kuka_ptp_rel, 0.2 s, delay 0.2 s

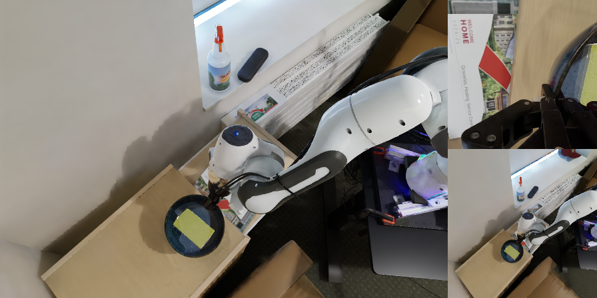R joints 11 44 0 -95 24 148 23, 714 159 100, 17 24 -96, 53 80 29, 7. Camera 666 414 1050, 3 -43 -90, -100 -9 1

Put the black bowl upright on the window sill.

PTP_REL {A1 -1.74, A2 -1.98, A3 0.27, A4 -2.88, A5 0.57, A6 0.73, A7 -0.96}
GRIP(0.0)
